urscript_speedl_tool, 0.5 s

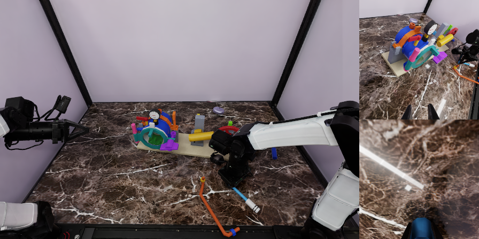R 178 617 348, -1 100 -1, 82 1 57, 20. L -339 414 443, 83 38 41, 55 -41 -73, 19. Camera 634, -1 65 76, 100 2 0

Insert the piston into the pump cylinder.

speedl(in_tool([0.024, -0.006, -0.210, 0.04, 0.18, 0.01]), a=5) # right
rq_move(254) # right
speedl(in_tool([0.000, 0.000, 0.000, 0.00, 0.00, 0.00]), a=5) # left
rq_move(205) # left
